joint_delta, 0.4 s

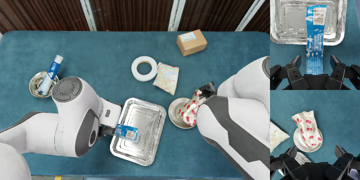R joints 7 -19 -12 -158 0 144 12, 392 -267 171, 7 6 -100, -87 -49 -9, 85. L joints -10 -7 -13 -159 -19 152 54, 353 96 102, -3 -12 -99, -96 26 0, 65. Camera 198 -21 831, 37 1 -93, 0 -100 -1

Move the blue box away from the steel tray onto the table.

L470594500519399566580509
